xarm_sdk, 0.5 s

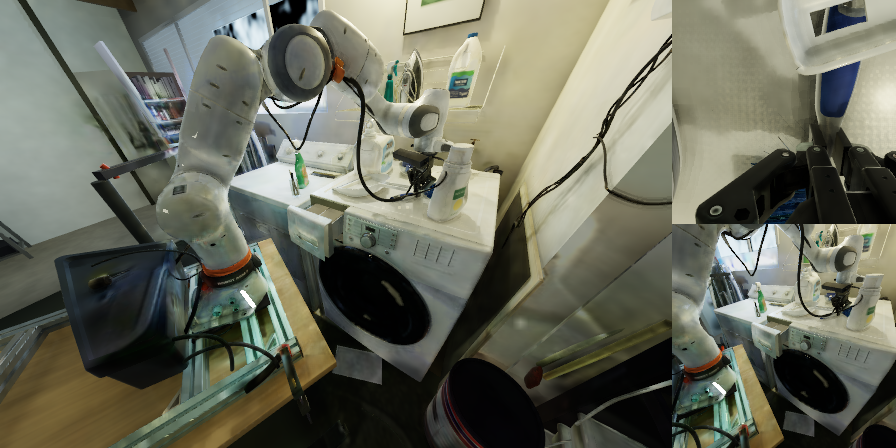R 708 -33 98, 0 0 -100, 15 99 0, 13. Camera 78 -484 446, 39 73 -56, 86 -51 -6
arm.set_servo_cartesian([707.5, -33.3, 98.5, -179.9, 0.1, 171.5])
arm.set_gripper_position(121)

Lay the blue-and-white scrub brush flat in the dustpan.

arm.set_servo_cartesian([723.9, -34.4, 112.7, -180.5, 2.7, 171.4])
arm.set_gripper_position(0)
